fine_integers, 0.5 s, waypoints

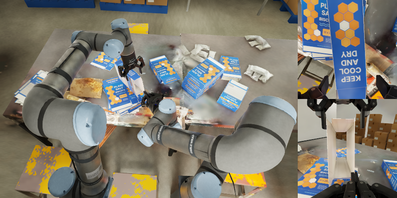R 499 -24 189, 84 50 -22, 52 -85 7, 2. L 554 41 268, -14 -18 -97, 56 -82 7, 88. Camera -113 -49 1037, 56 0 -83, 3 -100 2
49947,-2356,18865,-21516,-6693,-17523,221,55352,4125,26799,28629,8686,-2873,8760

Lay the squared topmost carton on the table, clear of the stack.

49933,-2341,18852,-21518,-6699,-17518,29,56678,5446,26775,28359,9705,-3126,8723
